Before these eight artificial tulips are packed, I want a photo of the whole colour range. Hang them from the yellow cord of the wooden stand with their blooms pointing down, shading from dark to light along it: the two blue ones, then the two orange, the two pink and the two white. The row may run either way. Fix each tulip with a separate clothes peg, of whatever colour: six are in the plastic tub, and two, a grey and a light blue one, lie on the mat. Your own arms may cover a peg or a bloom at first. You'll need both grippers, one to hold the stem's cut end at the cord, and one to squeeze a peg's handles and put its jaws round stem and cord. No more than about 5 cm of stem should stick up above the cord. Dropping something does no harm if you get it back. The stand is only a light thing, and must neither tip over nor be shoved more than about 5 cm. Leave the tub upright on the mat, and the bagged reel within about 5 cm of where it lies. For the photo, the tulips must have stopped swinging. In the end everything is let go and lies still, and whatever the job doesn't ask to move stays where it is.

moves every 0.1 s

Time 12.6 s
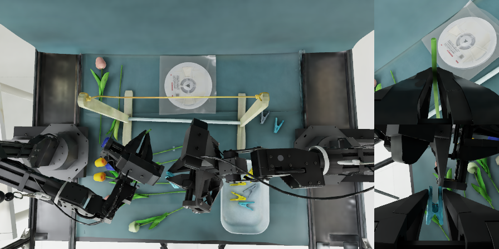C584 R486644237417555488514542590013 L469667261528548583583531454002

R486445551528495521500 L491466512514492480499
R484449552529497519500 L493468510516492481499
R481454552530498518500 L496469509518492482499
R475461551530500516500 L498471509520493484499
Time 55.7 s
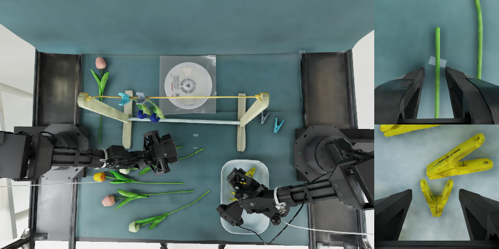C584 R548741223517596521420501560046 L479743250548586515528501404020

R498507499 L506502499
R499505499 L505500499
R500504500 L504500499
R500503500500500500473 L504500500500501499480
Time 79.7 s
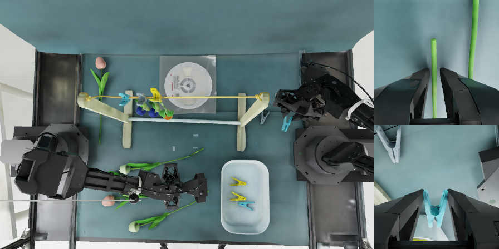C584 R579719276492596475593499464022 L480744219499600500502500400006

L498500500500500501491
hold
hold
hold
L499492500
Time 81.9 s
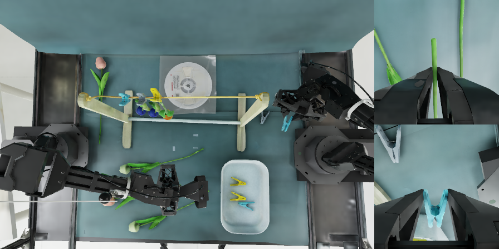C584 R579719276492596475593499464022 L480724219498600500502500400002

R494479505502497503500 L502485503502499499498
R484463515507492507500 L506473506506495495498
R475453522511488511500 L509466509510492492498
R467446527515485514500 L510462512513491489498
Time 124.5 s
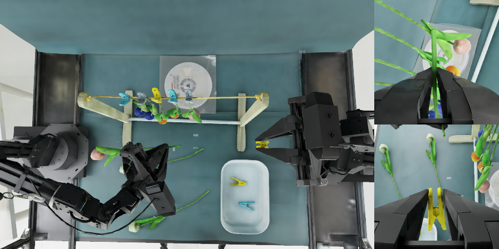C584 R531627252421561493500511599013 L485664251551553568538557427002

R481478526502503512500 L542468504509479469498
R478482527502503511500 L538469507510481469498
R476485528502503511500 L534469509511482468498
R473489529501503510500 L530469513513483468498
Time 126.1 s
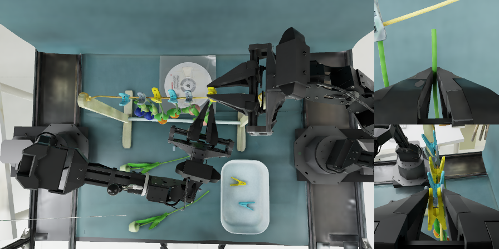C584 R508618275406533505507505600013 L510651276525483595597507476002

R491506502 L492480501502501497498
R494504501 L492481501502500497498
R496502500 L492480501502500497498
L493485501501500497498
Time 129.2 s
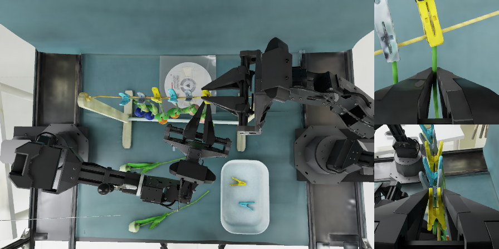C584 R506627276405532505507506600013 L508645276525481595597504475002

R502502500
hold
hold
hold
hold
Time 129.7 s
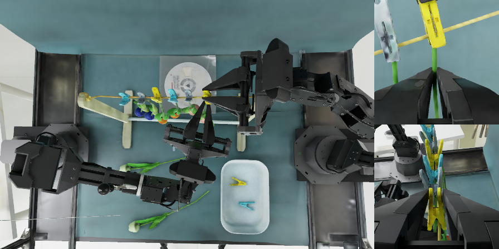C584 R506627276405532505507506600013 L508645276525481595597504475002

R500501500500501499514
R500500500500501500514
R499500500500500500509
hold
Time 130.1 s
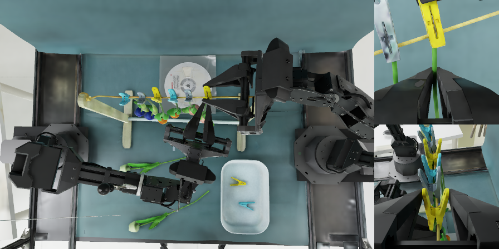C584 R506627277406532506508506599025 L508645276525481595597504475002

hold
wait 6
R500500501500500500509 L500499500501500500514
R500499500500500500509 L500500500500500500513
R500500501500500500506 L500500500500500500510
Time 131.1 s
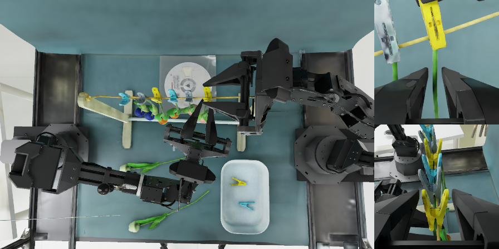C584 R506627276406532505508506600032 L508645276525480595597504475013

hold
hold
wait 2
R505491500 L498500490
R512481500 L495500479
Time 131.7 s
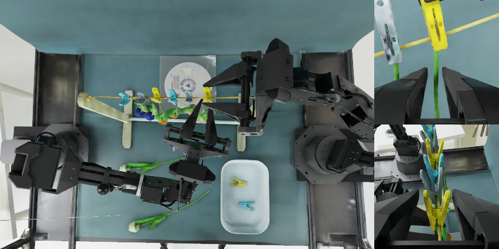C584 R507627276406533504507506600032 L507645276524480595597504476014

R514476486502498497500 L488507461495501504500
R517472476504496496500 L482514446490503509500
R512485457506491492506 L476525449483506515500
R507499444506488488506 L473534460478507520500
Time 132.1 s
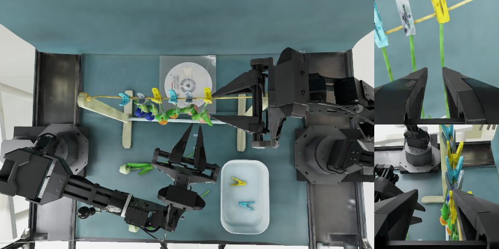C584 R510621266409540500501503600035 L500649260529497596595512471014

R503518441504489485500 L470541475475508523500
R501530444502491483500 L469545482475508524500
R502543452500495481500 L467547486475509524500
R503553458500497479500 L467548486475509524500
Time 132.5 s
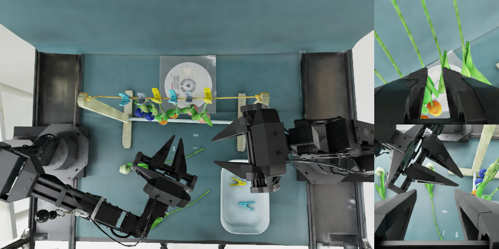C584 R511631246419558491491503600037 L489662256533534588586526457014

R507562464499500478500 L467548488477509522500
R509569470499502478500 L469547489478509521500
R512571475500504479500 L469546492479508520500
R514572479501504479500 L469546494480507519500
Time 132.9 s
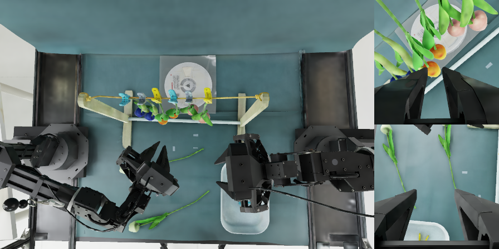C584 R514652235435576490495508600037 L478675252531564571573532440014

R517571481502504480500 L469544494480506518500
R518572483502505480500 L469544493481506518500
R519572485503506481500 L469544493481506517500
R520571485503505482500 L470544493481506517500
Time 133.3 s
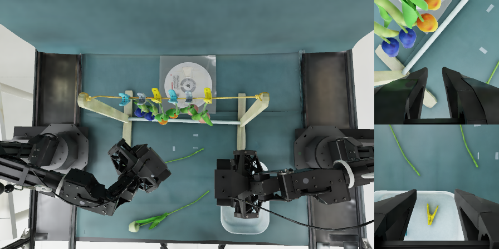C584 R520676228454589494503508600037 L467686251522583551561529427014

R520571486504505483500 L472544495481505516500
R521571488504505484500 L472545496480504516500
R521570490504505485500 L475545498480504516500
R522569491504505486500 L478545499480503515500
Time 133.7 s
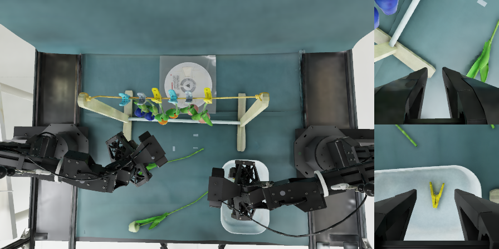C584 R526700223471596499511505599037 L458698250510595529551520417014

R520563494504505488500 L481541498481502513500
R518557495504504489500 L483538497481501511500
R514545498503502493500 L485531493483501508500
R512538500503501495500 L487526490485500506500
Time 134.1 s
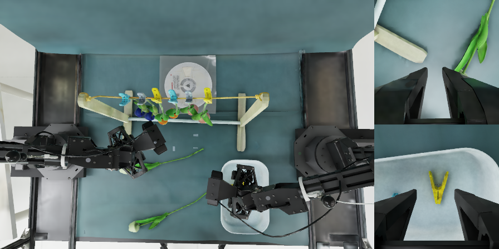C584 R531717220482598502516501599037 L454707250502600509547507412014

R508526502502501497500 L489520489489500505500
R506519502 L491515489491500504500
R505511503 L494511492495500503500
R505507503 L495510495497500503500
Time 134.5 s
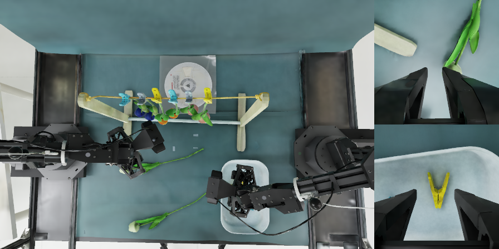C584 R532723220483599502517500599037 L452709247501600501547500411014

R504504503 L496510497498500503500
R504504503 L496510497499499503500
R504503503 L496510498499499504500
R505503503 L496509498499499504500
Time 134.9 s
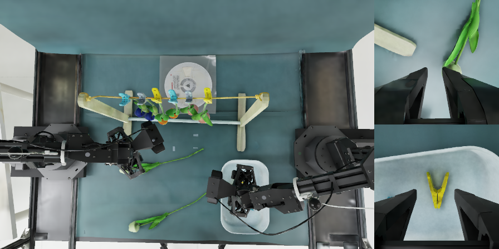C584 R532723220484599503517500599037 L452709247501600500546500411014

R504502502 L497509498499499503500
R502500502 L498506498
L499504499
L500502499
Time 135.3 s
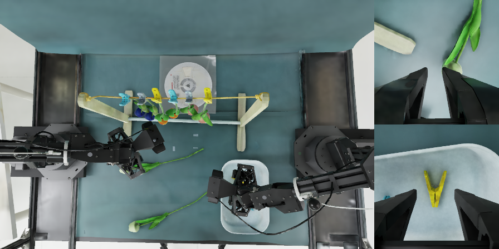C584 R533724221484599504517499599037 L451711247499600500547500412014

hold
hold
hold
R501508499499500498500
R502519500499501495500
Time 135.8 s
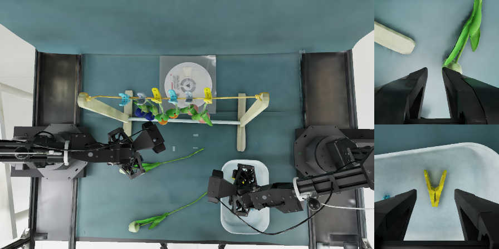C584 R533725220485599503517499599037 L451711247499600499547500412014

R502530500499501494500
R502537501499501493500
R501535502499501495500
R501531503500501497500
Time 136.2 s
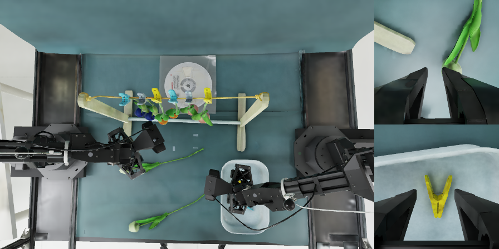C584 R534735220491600502517499599037 L451711247499600499547500412014

R500524503
R500520503
R501516502
R501513503
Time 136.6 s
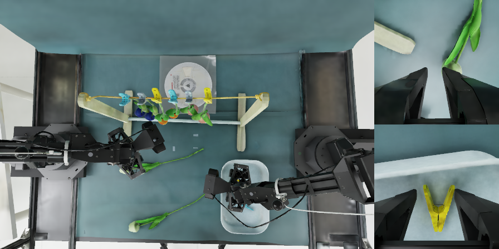C584 R534741220492600502517499599037 L451711247499600499547500412014

R501510503
R501508502
R501506503500501499489
R501505503500501499489
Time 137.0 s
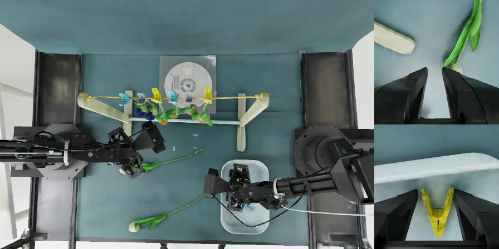C584 R534743220491600502517499599031 L451711247499600499547500412014

R500504503500501499493
R501504503
R501504503
R501504503
R502501502500501496500
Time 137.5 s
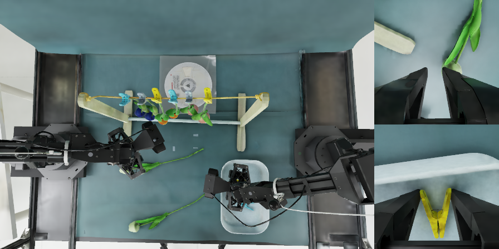C584 R534743220492600502517499599029 L451711247499600499547500412014

R504498501499501493500
R506497498498501488500
R505496494497500485500
R506496491496500482500
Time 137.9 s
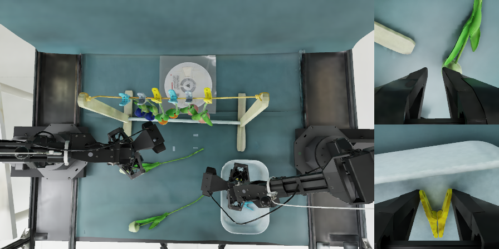C584 R537743220509600500517498598029 L451711247499600499547500412014

R507497491496500481500
R505497493497500485500
R502497494497500490500
R499499495498500495500
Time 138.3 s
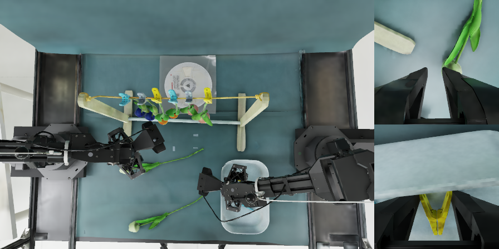C584 R540743218526596497518498598029 L451711247499600499547500412014

R497500496
R497500497
R496499497
R497499497
R497499497
R497499497
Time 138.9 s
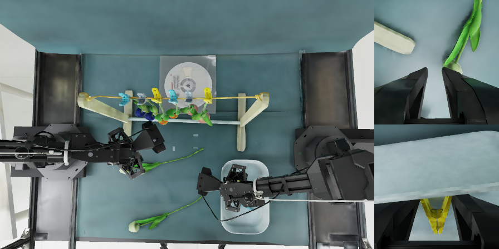C584 R540743218527596497518498598029 L451711247499600499547500412014

R497499498
R498499498
R498499499
hold
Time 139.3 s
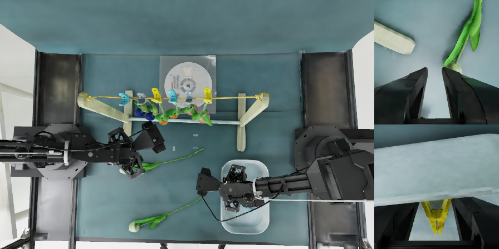C584 R540743217527596496518499598029 L451711247499600499547500412014

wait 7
R500499500500500500506
R500500499500500500506
hold
hold
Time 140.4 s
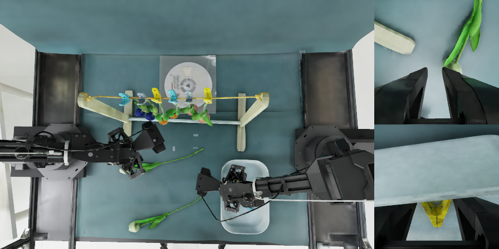C584 R539743217527596496518499598033 L451711247499600499547500412014

hold
hold
R500500500500500500486
R501500500500500500486
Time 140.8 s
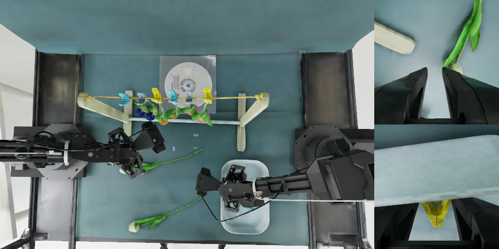C584 R539743217527596496518499598026 L451711247499600499547500412014

R500500500500500500490
hold
hold
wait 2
R501492500
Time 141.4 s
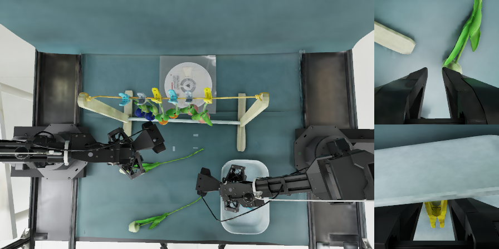C584 R540743217527596496518499598021 L451711247499600499547500412014

R500485500
R500466500
R498450500
R498439500
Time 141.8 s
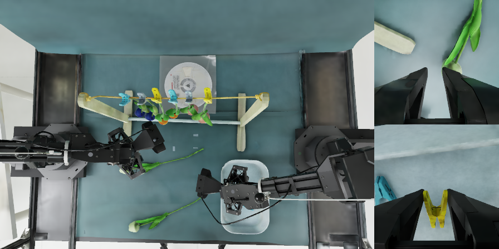C584 R540732217528596496518499598021 L451711247499600499547500412014

R498434500
R499455501
R499477501
R499492501
